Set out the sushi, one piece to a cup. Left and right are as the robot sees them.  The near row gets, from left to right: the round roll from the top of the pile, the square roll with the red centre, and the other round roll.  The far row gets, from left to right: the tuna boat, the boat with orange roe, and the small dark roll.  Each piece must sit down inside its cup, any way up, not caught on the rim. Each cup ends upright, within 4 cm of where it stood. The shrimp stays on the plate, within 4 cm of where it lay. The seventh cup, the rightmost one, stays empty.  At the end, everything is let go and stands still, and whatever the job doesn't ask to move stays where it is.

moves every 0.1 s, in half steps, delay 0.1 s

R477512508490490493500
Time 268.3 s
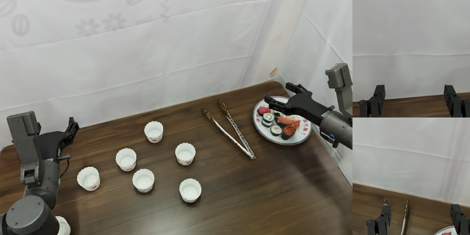C556 R562645371444528578582503558072e604667253 L423645347481527594598500520073e457670221

R452522513481478486500
R441522518480472482500
R440526520479472479500
R442528521478474477494
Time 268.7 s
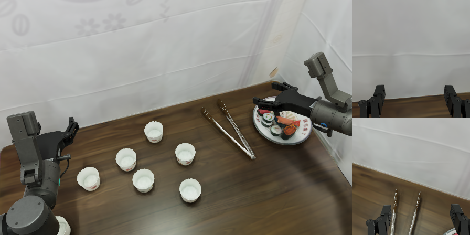C556 R553650373437543565573503568072e610662265 L423645347481527594598500520073e457670220

R444528521478476475494 Le487498494
R454532522479480473493 Le485498494
R462534524479482471500
R478536525475492470500 L502476501502506501500
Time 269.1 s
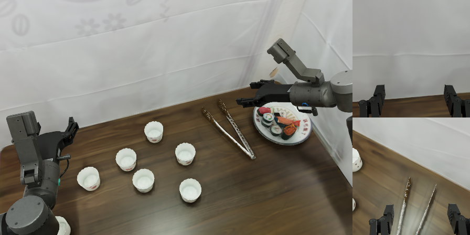C556 R543656377438563546561503579066e616650284 L423645347480527594598500520073e455670220

R493538525475500470500 L502452501504512501500
R522540525476512468500 L496430499506516502500
R539542524474520469500e533350558 L496424499506516502500
R560540524472530473500e519370543 L494422500508516502500
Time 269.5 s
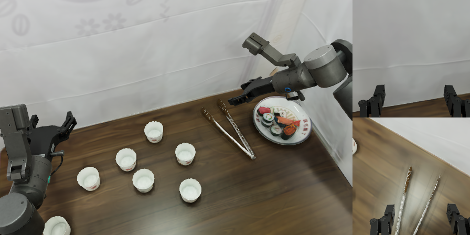C556 R540663381451581533563507577065e622626300 L424634347491525596600500509073e448667223

R576538526474538476500e508396529 L496422501508516500500
R581532524476540481500e503426518 L494426500506516500500
R574524517481538486500 L494424500506516502500e435462514
R566520515481536492500 L494424500506516502500e434458512
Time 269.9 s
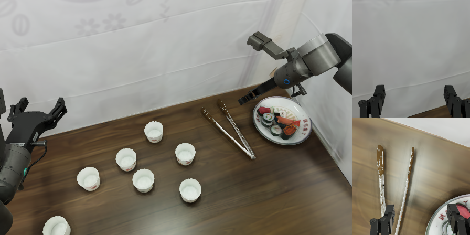C556 R552669384468590529580509559065e624611305 L425621347502521598600499498073e440662227

R559520511480534496500 L494428498506516502500
R539512509490520497500 L496456499504510501500
R530510505492516498500 L494462500504508501500
R532512503490520499500e499476504 L498460499502510499500
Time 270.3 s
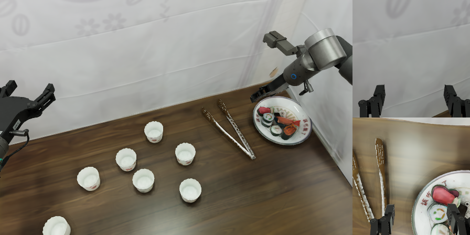C556 R562672386475594525590513541065e624609305 L424610347512517598599500488073e431656229

R537512509490520499500e499472504 L496456499502508499500
R529508506492514498500 L496470499502506501500
R524506505494512498500 L498476501502504501500e469476491
R517506505494512500500 L498478501502504501500e470476489
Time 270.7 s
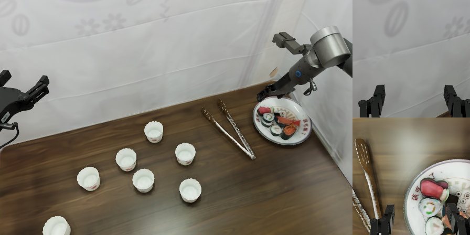C556 R567674387478595521594515529065e624605306 L425603347518515597598500482073e427652231

R517506505494512500500 L494482500501504502500
R513506504496510501500 L498484499
R512504503496508499500 L498484499501502498500
R514504502496508499500e499482502 L501484498501504498500
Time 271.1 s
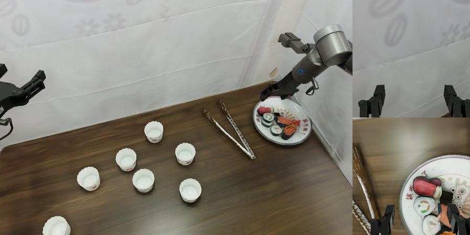C556 R571675387479596519596516521065e623605306 L424599347520514597598501480073e423648230

R512504503496508501500e499480502 L500484500e478480491
R512504501498506499500 L498488499e477480487
R506502502 L496496501
hold
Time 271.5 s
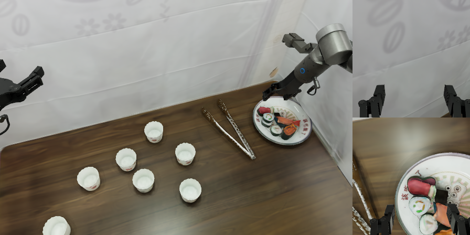C556 R573675388480596518597517516065e623602307 L425597347522514597597500478073e421646230

hold
hold
hold
hold
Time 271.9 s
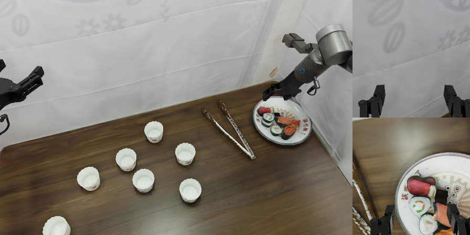C556 R573675388480596518597517516064e623602307 L424597347522514597598500478073e420646229

hold
hold
R499524504
R496546505
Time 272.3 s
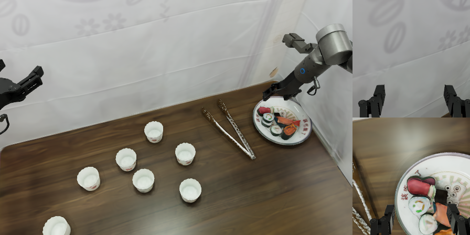C556 R573677388481596519597516516064e623603307 L424597347522514597598500478073e420646229

R493560502
R493552504
R494536505498502501500
R493528504
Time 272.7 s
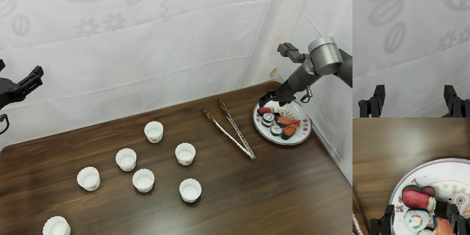C556 R572687389481596518597516516064e621606308 L424597347522514597598500478073e420646229

R493526504
R493526502
R496520501
R496516501
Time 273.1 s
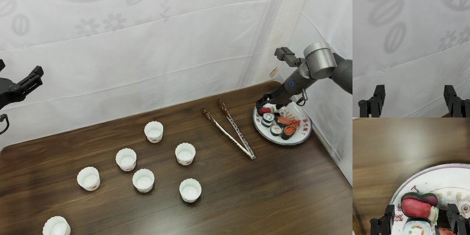C556 R571691390480596518597517515064e619608309 L424597347522514597598500478073e420646229

R498516501
R495516503
R496516501e492494506
R496516501e492492506
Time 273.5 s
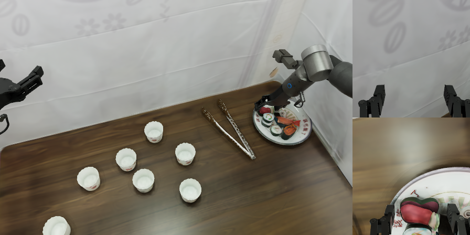C556 R571693390480596518597517515064e618609310 L424597347522514597598500478073e420646229

R499510502
R499504502500500500470
R498500501500500500470
R498500499500500500480
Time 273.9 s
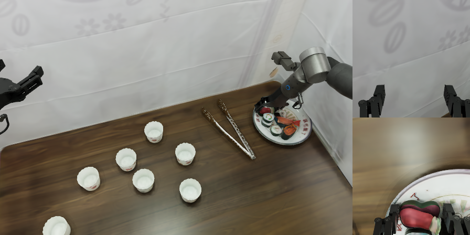C556 R570695391480596518597517515052e617608310 L424597347522514597598500478073e420646229

R498500499500500500486
R498500499500498500486
R498500499500498500486
hold
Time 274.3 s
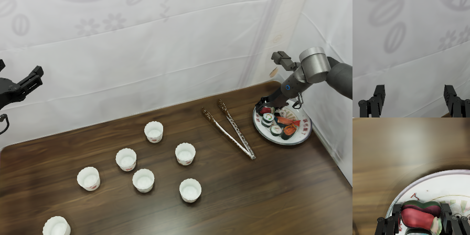C556 R570695391480596518597517515049e617608310 L424597347522514597598500478073e420646229

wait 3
R498492506
R497482512
R497456512
R498436506
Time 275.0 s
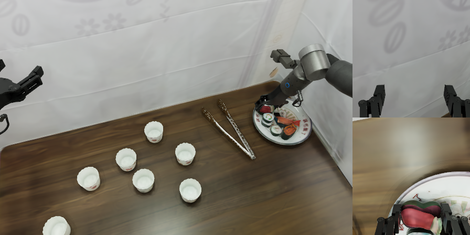C556 R570693391481597517597517516049e616607311 L424597347522514597598500478073e420646229

R489428501504498501490
R481430494504494499490
R461450482505486497490
R446466478506480495490
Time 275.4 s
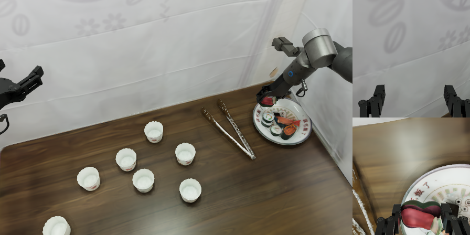C556 R567680390481597518597516519049e618603310 L424597347522514597598500478073e420646229

R438484471506476495490
R434492470507474496490
R434496468507474498490
R434496468505476497490
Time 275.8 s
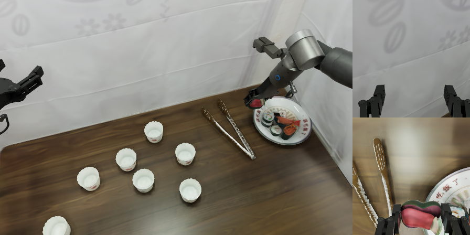C556 R555677385481596519593511536049e616601311 L424597347522514597598500478073e420646229

R434498470505476497490
R434498470507476496490
R434496468507476498490e482484511
R434496468509476498490e480480511
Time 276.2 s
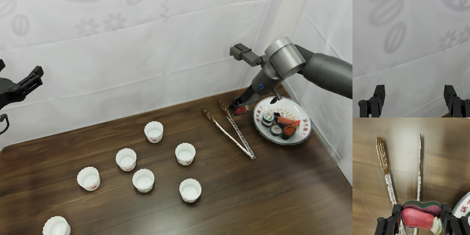C556 R542677379480596520585507551049e613601313 L424597347522514597598500478073e420646229

R438498471509476496490
R436500469507476498490
R436498469507476498490
R436498469507476498490
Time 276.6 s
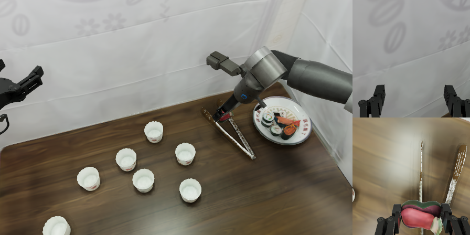C556 R529677373479595522576502565049e608599316 L424597347522514597598500478073e420646229

R432498468506476500490
R434498468508476500490e469484512
R434498468508476500490e468480511
R438498469508476500490
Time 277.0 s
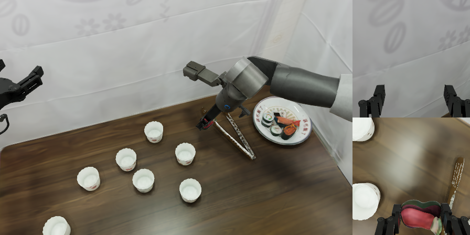C556 R516676366476594523563498577049e602598318 L424597347522514597598500478073e420646229

R436498469508478500490
R436498469506478500490
R434500468506476502490
R436500469508476502490e460484507
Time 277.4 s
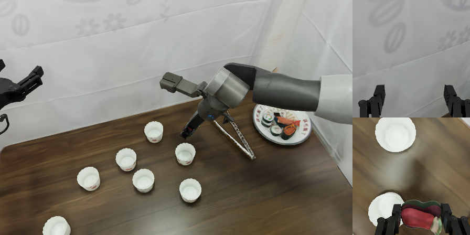C556 R503676360472593523549493587049e595596320 L424597347522514597598500478073e420646229

R436498469507478504490e458480507
R438496469508478502490
R438498471508478502490
R436498471508476502490
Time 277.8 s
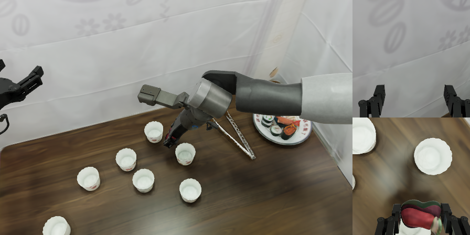C556 R490676354466591523535489593049e587594321 L424597347522514597598500478073e420646229

R438500471508478502490
R436500471505478504490
R436498469505478504490
R438500471507478504490
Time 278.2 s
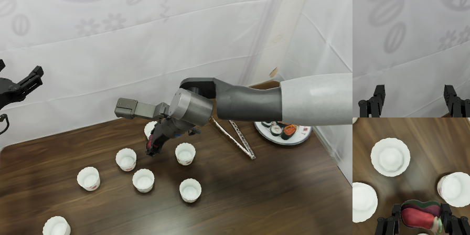C556 R477676348461590521519485597049e578594322 L424597347522514597598500478073e420646229

R436498471507478506490
R438498471505478506490
R438498471505478504490
R438498471507478504490
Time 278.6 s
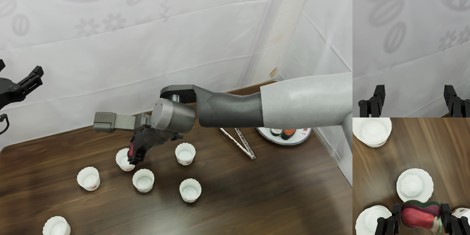C556 R464675341455587518503482598049e569593321 L424597347522514597598500478073e420646229

R436498471507478506490
R441500474505480506490
R463500485503488503490
R472500490501490502490e484516497
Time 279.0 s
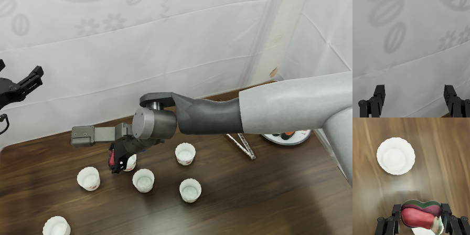C556 R452675335449585514490478597049e561593320 L424597347522514597598500478073e420646229

R470498487501490502490e484518497
R468498482501490504490
R474498488501492504490
R479498492501494502490
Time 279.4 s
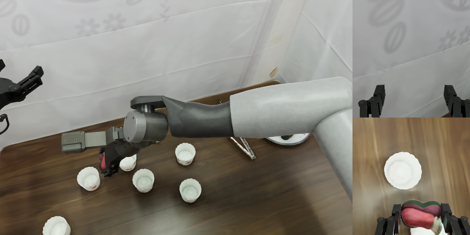C556 R446675333447584512483476596049e557595319 L424597347522514597598500478073e420646229

R483500493
R485500494499496502490
R487500496499494502490
R488500497e496516499
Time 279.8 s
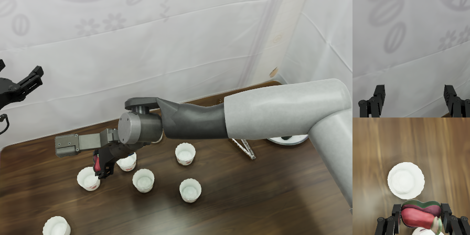C556 R443675331446583510480475595049e555596318 L424597347522514597598500478073e420646229

R487500494501496502490e496518499
R488498492
R493498496
R496498499
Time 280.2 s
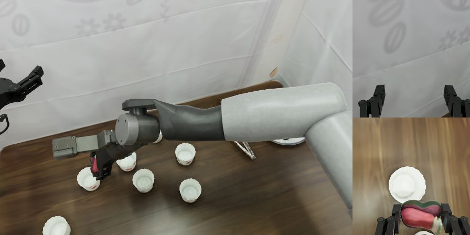C556 R441675331445583510478475594049e553598317 L424597347522514597598500478073e420646229

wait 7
R482508491
R467516484
R472514483
R481514492
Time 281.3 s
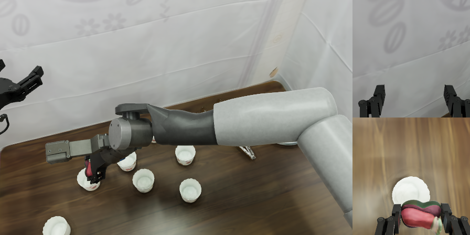C556 R437677328445583509478475594049e550599316 L424597347522514597598500478073e420646229

R483518495
R484520491e486528492
R489518495e490528493
R493514494
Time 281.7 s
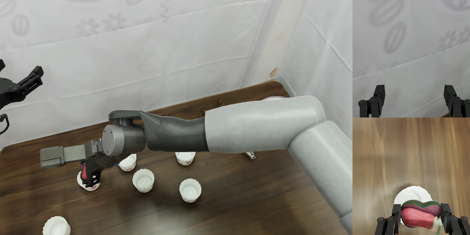C556 R434680327445583510478474594049e547603315 L424597347522514597598500478073e420646229

R497512497
R500514500
R500516500
R501516498
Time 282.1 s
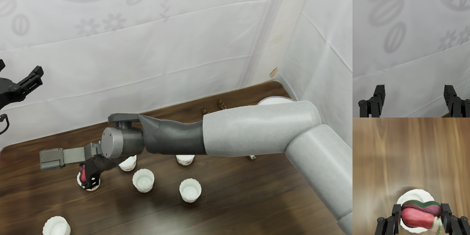C556 R433682327444583509478475594049e546605314 L424597347522514597598500478073e420646229

R500510500501498498514
R500504500501498498508e501514498
R502502501500500500506e504512501
hold
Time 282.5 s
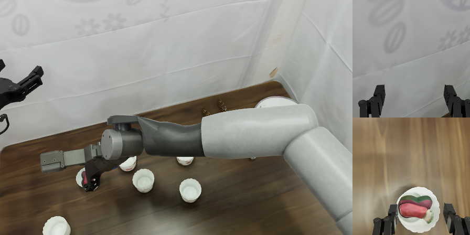C556 R433684327445583509477475594057e546607314 L424597347522514597598500478073e420646229

hold
hold
hold
hold
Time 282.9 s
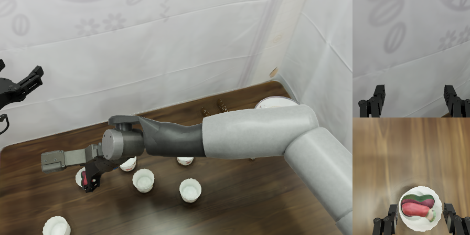C556 R433684326444583508477475594057e547607314 L424597347522514597598500478073e420646229

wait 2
R518500509501500496500
R537498517
R552498521500500494500
R556498521500500492500
R560496522500498492500
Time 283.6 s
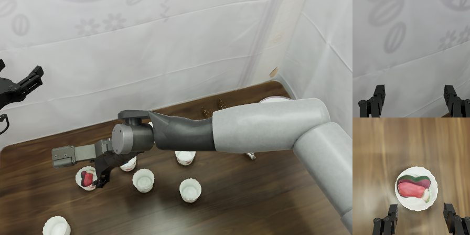C556 R440684330447585509477476594057e552605317 L424597347522514597598500478073e420646229

R566498525498498491500e551498517
R569498528498500491500e554502516
R565496521498500493500
R565496521498498493500
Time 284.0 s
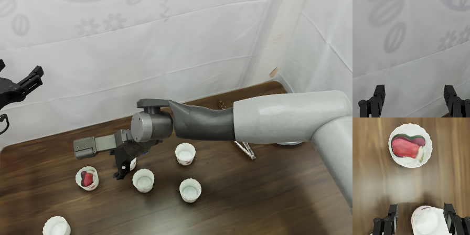C556 R454683335453588508475477594057e561604320 L424597347522514597598500478073e420646229

R566496525498500493500
R567496528500500492500
R567496526500498492500
R567496526498500491500
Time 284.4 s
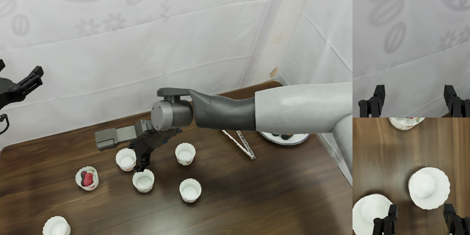C556 R467682340457590507473480594057e570600322 L424597347522514597598500478073e420646229

R567498526498500491500e545494503
R567498526500500492495e546496501
R564496523498500493495
R566496525498500493500
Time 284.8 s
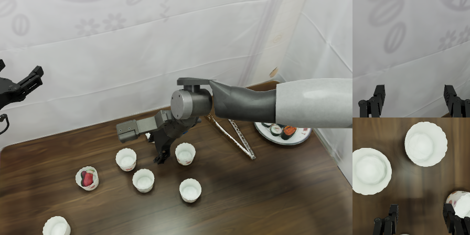C556 R481682346463593507472482594054e579597322 L424597347522514597598500478073e420646229

R567496528498500491500
R569498526498500491500
R566496525500500492500
R567498526498500491500
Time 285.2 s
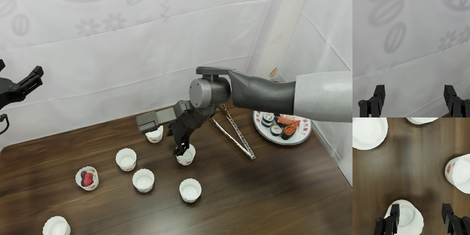C556 R495681351468595506471484594052e587594321 L424597347522514597598500478073e420646229

R566498525498500493500e537498494
R568498530500502492500e537502494
R566496525498502493500
R562494522498500493500
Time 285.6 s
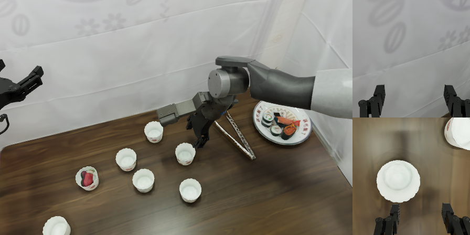C556 R509681357474596505470487594052e594592320 L424597347522514597598500478073e420646229

R569496528498500491500
R569498528498500491500
R568496530498502491500
R569496528498502491495
